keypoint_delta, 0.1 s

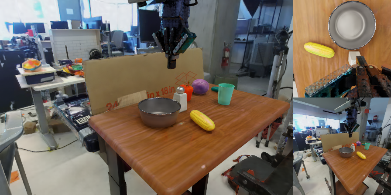R 67 85 483, -1 100 2, -62 -2 78, 1. Camera 242, 0 35 94, 100 1 0

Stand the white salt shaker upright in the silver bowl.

R504506508524500466474499529
